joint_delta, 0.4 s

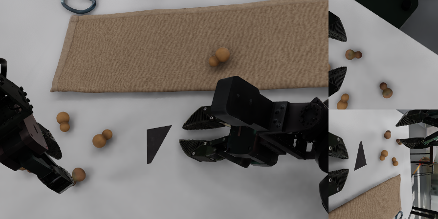R joints -19 -22 45 -80 -9 2 44, 395 88 9, 13 90 -41, 99 -14 0, 20. L joints -95 54 -114 -110 -78 -71 -20, 321 273 55, -5 7 -100, 78 62 0, 49. Camera 149 -211 710, 35 41 -84, 14 -91 -39

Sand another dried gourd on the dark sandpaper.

R502499504501506505497499 L529487486514437528537501
